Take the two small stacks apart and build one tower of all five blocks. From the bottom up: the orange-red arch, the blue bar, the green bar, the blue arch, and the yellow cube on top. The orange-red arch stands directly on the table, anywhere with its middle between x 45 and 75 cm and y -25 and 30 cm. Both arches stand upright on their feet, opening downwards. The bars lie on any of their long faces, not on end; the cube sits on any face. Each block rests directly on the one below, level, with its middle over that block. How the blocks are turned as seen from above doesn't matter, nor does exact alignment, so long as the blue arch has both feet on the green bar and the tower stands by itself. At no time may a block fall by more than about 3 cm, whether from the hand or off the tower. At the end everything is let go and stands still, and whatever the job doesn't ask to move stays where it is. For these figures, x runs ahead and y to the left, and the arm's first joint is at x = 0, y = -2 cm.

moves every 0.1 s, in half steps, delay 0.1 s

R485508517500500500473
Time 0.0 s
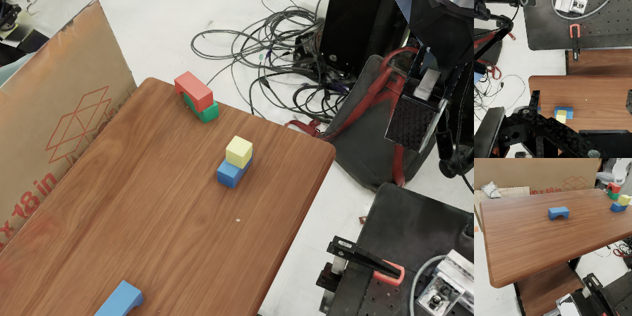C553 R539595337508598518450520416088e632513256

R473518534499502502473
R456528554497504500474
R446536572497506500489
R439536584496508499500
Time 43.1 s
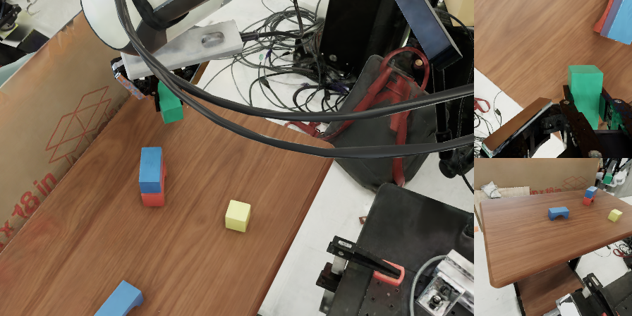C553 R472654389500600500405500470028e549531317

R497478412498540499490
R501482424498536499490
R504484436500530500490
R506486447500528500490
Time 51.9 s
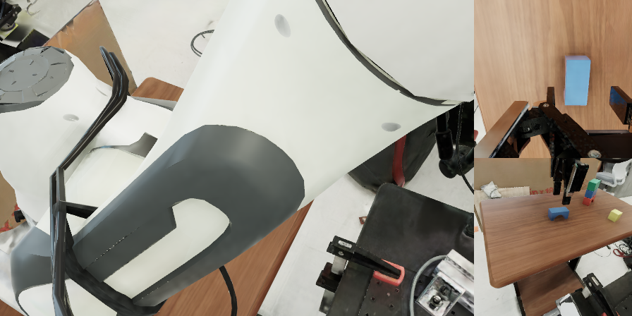C553 R462660321499600498415501552060e548520290

R495504504503506500500
R494502505503506500500
R494500505503506500500
R494500505503506500500
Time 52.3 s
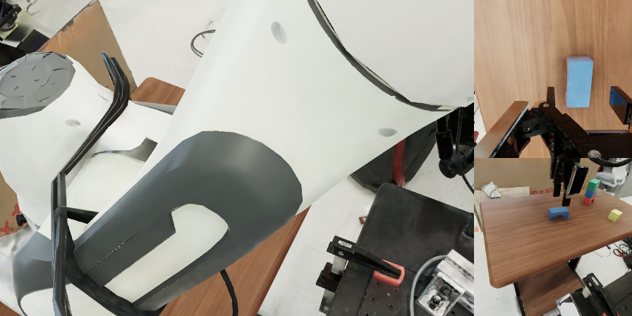C553 R462660321500600498415501553060e548520290

R492500504503506500500
R493502503
R493502503
R493502503
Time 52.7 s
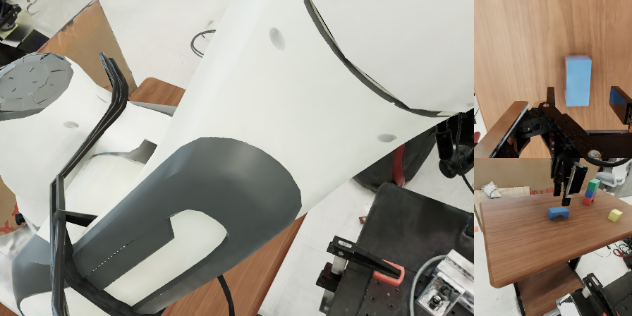C553 R462660321500600499416500555060e548521289

R495502504
hold
hold
hold
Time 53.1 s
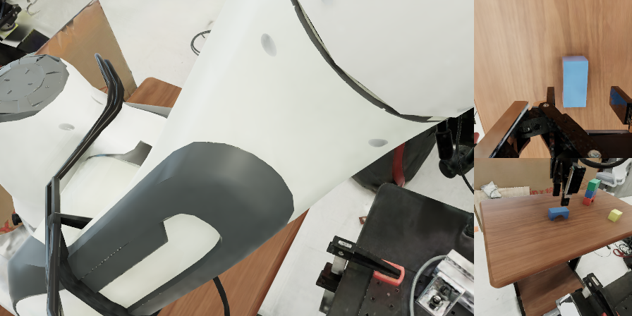C553 R461661321500600499417500555060e547521289

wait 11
R504520498500498500500
R506544495500496500500
R505560496
R502572497
R501560498
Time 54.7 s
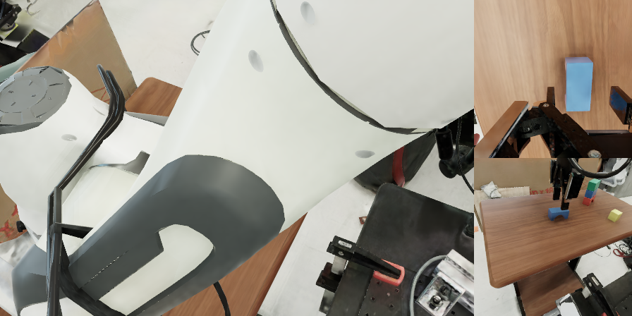C553 R462666321501600499417501555060e545523289

R498542499
R494522501
R493508500500494503500
R490502500499494504500
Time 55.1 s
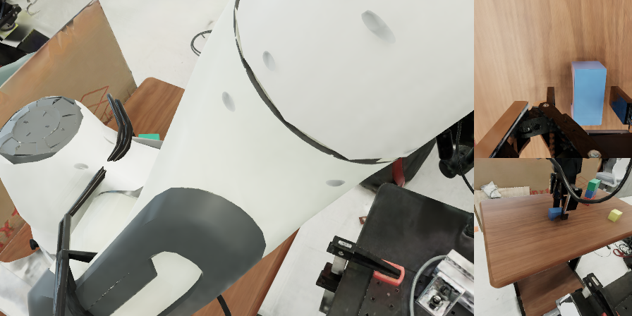C553 R463671321501600500417501555060e542526290

R490502500499494504500
R491502499
R493502500
R494504498
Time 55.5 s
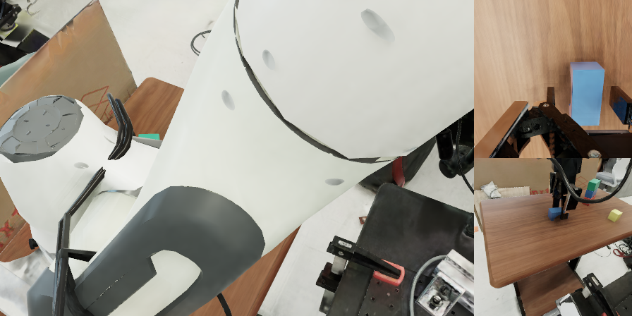C553 R462671321500600500416501554060e542526290

R497504500
R500504500500500500460
R500504500500500500460
R501502498500500500460
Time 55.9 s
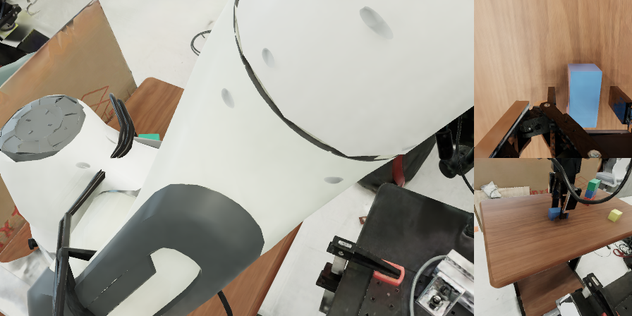C553 R462671321500600499415500553043e542526290

R500502500500500500460
R500480500500500500471
R502460501501498498471
R503424517501490498471
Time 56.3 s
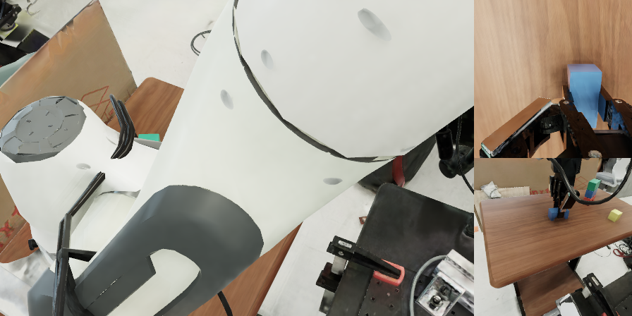C553 R461671321499600499415500553029e543525290

R508390533501482498490
R519372566501472498490
R530368596502464497490
R535392609504462495490
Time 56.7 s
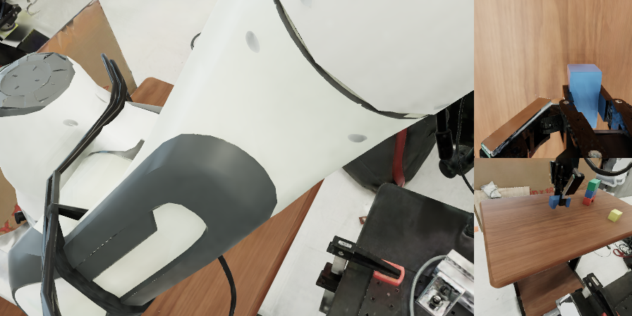C553 R460658327498600498410499543029e547521292

R536418610504462495490
R532442602504462495490
R528460597505462494490
R525468595505464494490
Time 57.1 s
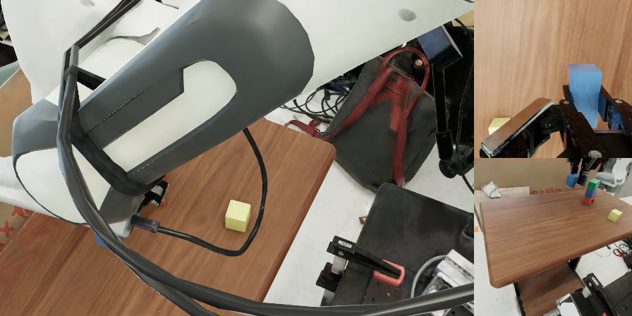C553 R463648343497600497403498525029e553518296

R524470594506464495490
R520476591506468495490
R518484585505472494490
R516492573506476492490
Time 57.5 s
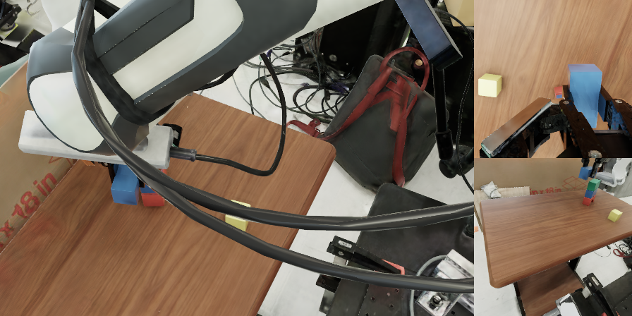C553 R466644356497600498400497509029e554519300

R511496560504480491490
R508498550505484494490
R507498542503486492490
R507498535505488494490
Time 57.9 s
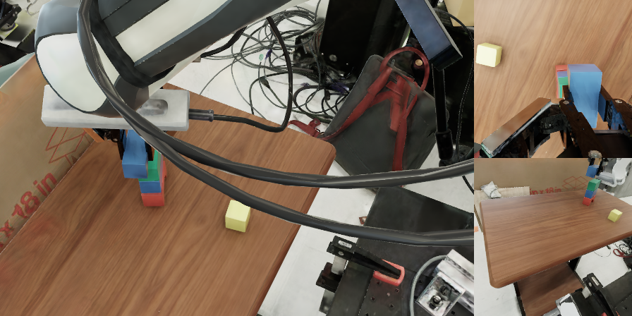C553 R467644363497600498400497501029e553520303

R508498530503490492490
R507496525503492492490
R508498523503496492490
R507500525503498492490
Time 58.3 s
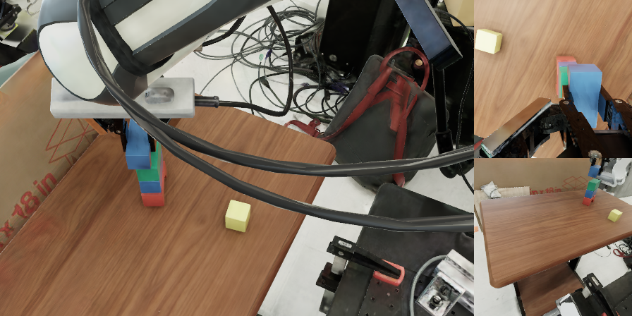C553 R467645366497600498400497497029e553521305

R508502523505498494490
R509500519505498494490
R508498516504498495490
R506496512504498495490
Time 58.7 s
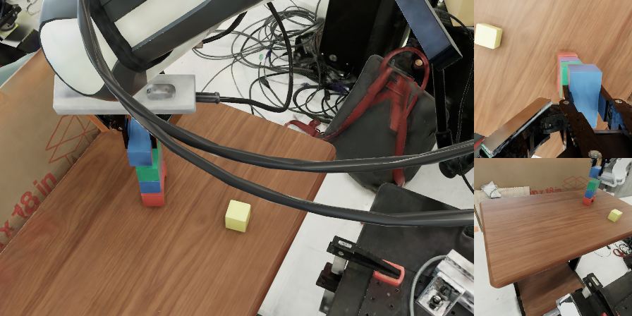C553 R467646368498600498400498497029e552522305

R506494512504498495490
R505494511504498495490
R503494510504498495490
R504496508504498495490
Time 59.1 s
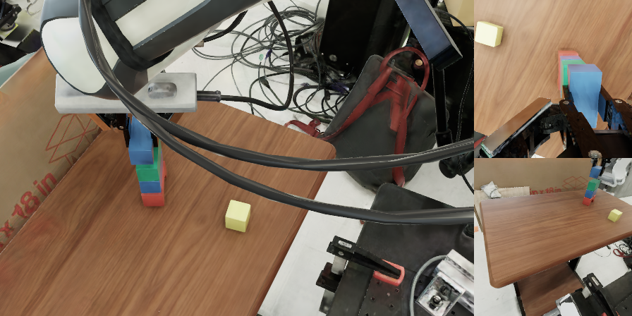C553 R468645369498600499400498496029e552522306

R504496505
R503500502
hold
hold
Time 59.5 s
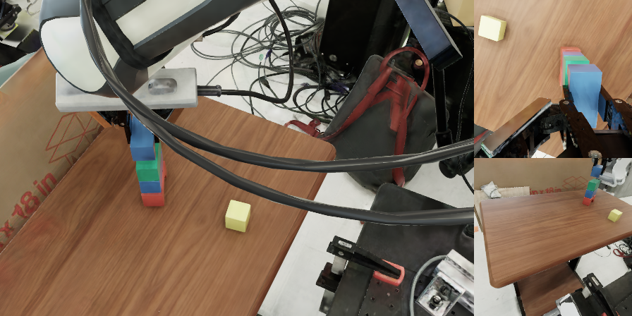C553 R468645369500600499400500495029e552522306

hold
hold
hold
hold
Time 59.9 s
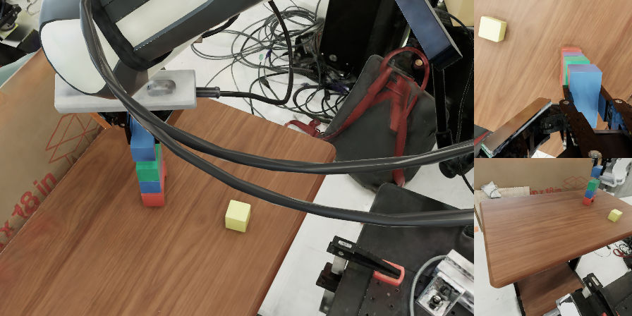C553 R468645369500600500400500496029e552522306

hold
R503510500
R503520500500498500490
R503524500
R502526501
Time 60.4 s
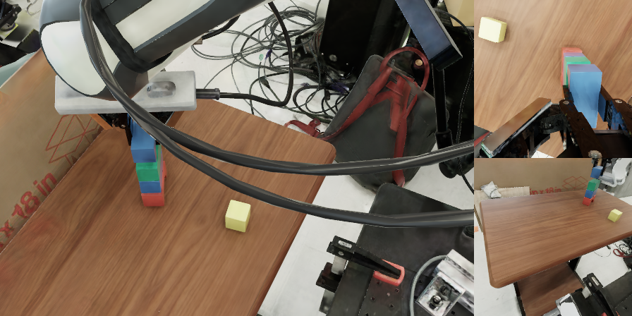C553 R469647369501600499400501496029e551522306

R499520502
R498512503
R496506502
R496502502
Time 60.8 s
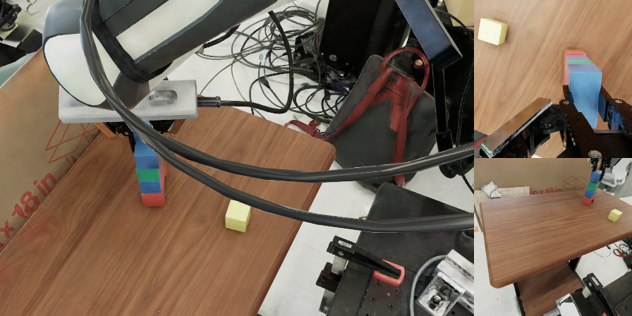C553 R469649369502600499400501496029e551523306

R496502502
R499504502
R500504500
R503504500
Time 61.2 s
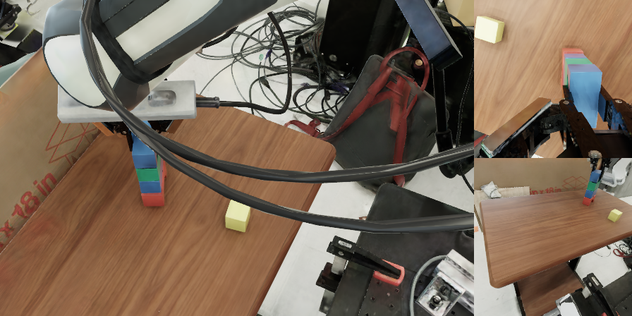C553 R468649369500600500400500496029e550523306

R504504498
R504502498
R502502497
R504502498
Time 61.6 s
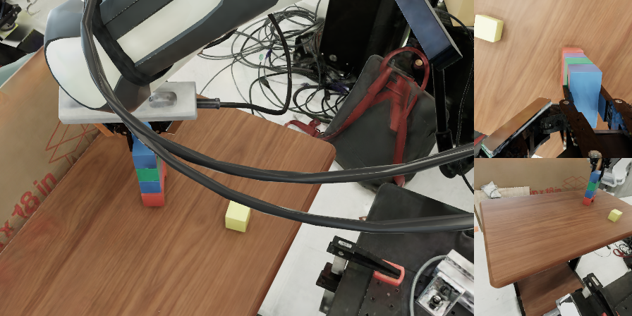C553 R468649370500600500400500496029e550524307

R504502498498500499531
R504502498498500499531
R502502497498500499531
R502500497498500499523
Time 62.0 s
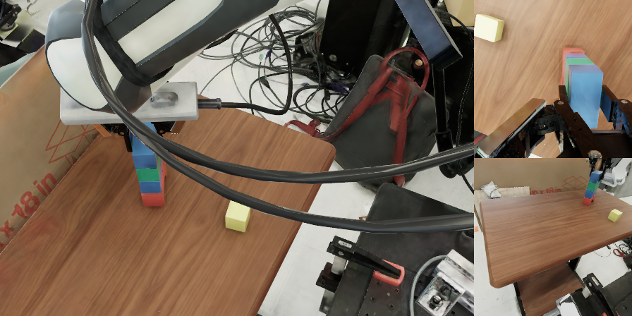C553 R469650369500600500400500495049e550524307

R498474499499500502511
R496448499
R517414490499504502500
R540386479500508500500
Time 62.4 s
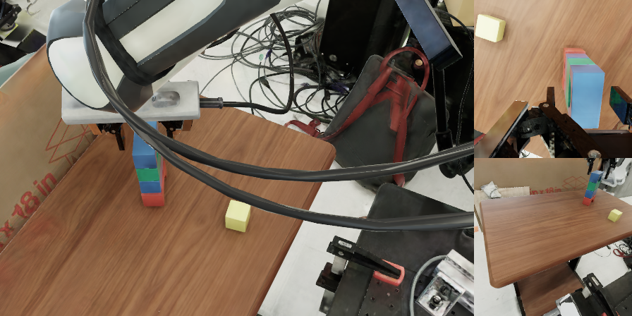C553 R469647369500600500400500495060e553522306

R567406465498514499500
R592438455500518497500
R608476450502522497500
R589496458502518497500
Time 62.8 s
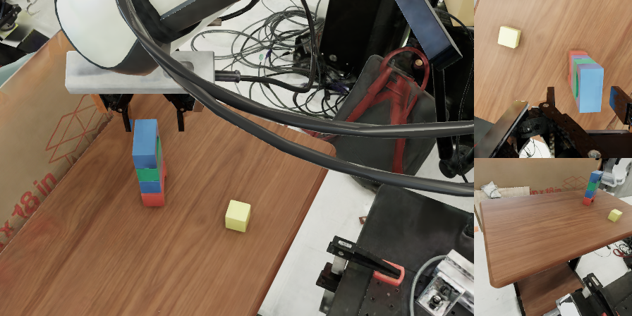C553 R477637365499600498400499500060e560515302

R579516463504520498500
R573530467504522498500
R575542468506526499500
R560532475506522499500
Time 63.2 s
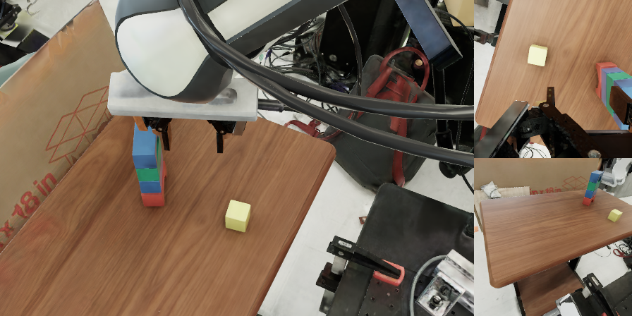C553 R488642360500600497400500509060e566512300

R554540477506522499500
R544540480504520501500
R537542483504520501500
R531538485503518500500
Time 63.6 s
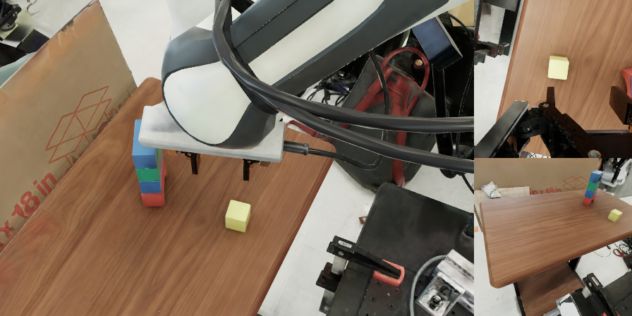C553 R495650356500600498401500517060e567511299

R521534491503518500500
R510530497503516500500
R503528502503514500500
R499526502502512501500
